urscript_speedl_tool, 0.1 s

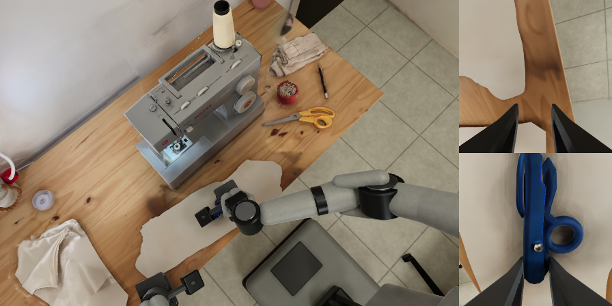R 8 942 114, 0 100 1, -52 -1 85, 23. L -168 847 -112, -6 99 13, 43 14 -89, 31. Camera 962, 0 96 28, 100 0 0

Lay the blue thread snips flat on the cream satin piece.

speedl(in_tool([0.000, 0.000, 0.000, 0.00, 0.00, 0.00]), a=5) # right
rq_move(255) # right
speedl(in_tool([0.000, 0.000, 0.000, 0.00, 0.00, 0.00]), a=5) # left
rq_move(165) # left
